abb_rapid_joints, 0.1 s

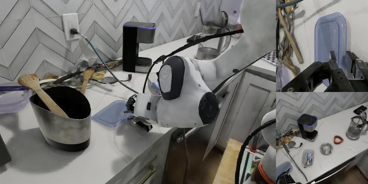R joints -39 -20 55 -153 -127 163 60, 480 88 29, 79 -21 -58, -59 -1 -80, 24. Camera 158 514 455, 48 -71 -52, -81 -58 5
MoveAbsJ [-38.9,-19.6,55.5,-153.2,-127.1,163.3,59.7], vmax, fine, tool0;
g_MoveTo 23.8;

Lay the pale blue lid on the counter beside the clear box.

MoveAbsJ [-34.8,-31.9,51.2,-157.2,-123.8,172.4,59.6], vmax, fine, tool0;
g_MoveTo 24.1;
